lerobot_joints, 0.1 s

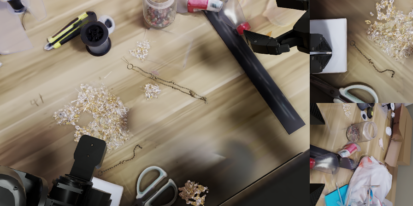R joints 29 -11 -34 -154 -4 69 43, 368 -343 130, 76 22 -62, 27 -96 -1, 108. L joints -80 59 -104 -132 132 58 62, 211 159 23, -1 0 -100, -76 -65 1, 4. Camera 163 41 779, 22 -13 -97, -52 -86 0
{"right_j1.pos": 28.8, "right_j2.pos": -11.2, "right_j3.pos": -34.0, "right_j4.pos": -154.4, "right_j5.pos": -4.4, "right_j6.pos": 68.7, "right_j7.pos": 43.3, "right_grip.pos": 100, "left_j1.pos": -79.9, "left_j2.pos": 59.1, "left_j3.pos": -104.3, "left_j4.pos": -132.2, "left_j5.pos": 131.9, "left_j6.pos": 58.0, "left_j7.pos": 61.8, "left_grip.pos": 4}

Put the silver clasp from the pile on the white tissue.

{"right_j1.pos": 28.8, "right_j2.pos": -11.2, "right_j3.pos": -34.0, "right_j4.pos": -154.4, "right_j5.pos": -4.4, "right_j6.pos": 68.7, "right_j7.pos": 43.3, "right_grip.pos": 100, "left_j1.pos": -79.0, "left_j2.pos": 59.3, "left_j3.pos": -104.6, "left_j4.pos": -132.4, "left_j5.pos": 130.8, "left_j6.pos": 57.7, "left_j7.pos": 61.5, "left_grip.pos": 0}
